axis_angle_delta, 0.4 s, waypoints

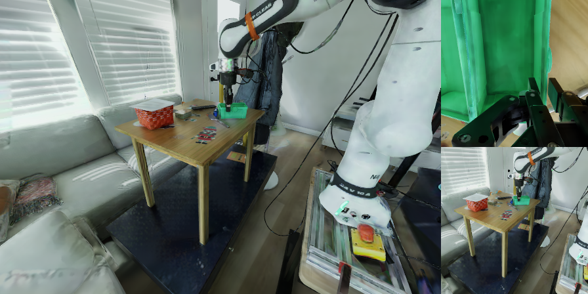R 552 -89 56, -3 1 -100, -60 80 3, 18. Camera 192 601 302, 43 -74 -52, -86 -51 1

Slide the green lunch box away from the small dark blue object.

position: 0.0 0.1 -0.2; rotation: -0.18 -0.92 0.35 1.7; gripper: 0.0
